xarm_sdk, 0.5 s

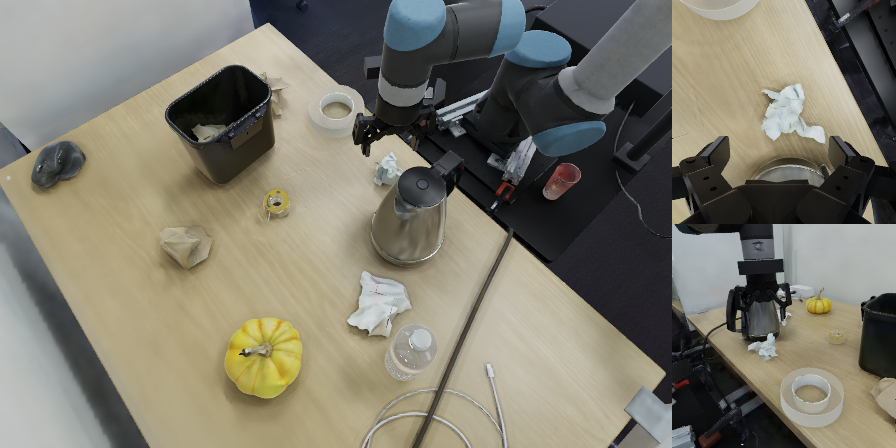R 365 -52 112, 0 0 -100, -84 54 0, 85. Camera 776 251 780, -30 -34 -89, -74 67 0
arm.set_servo_cartesian([365.3, -52.0, 111.9, -179.9, -0.1, -122.8])
arm.set_gripper_position(849)

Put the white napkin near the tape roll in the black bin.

arm.set_servo_cartesian([359.7, -53.6, 88.3, -180.1, 0.0, -132.2])
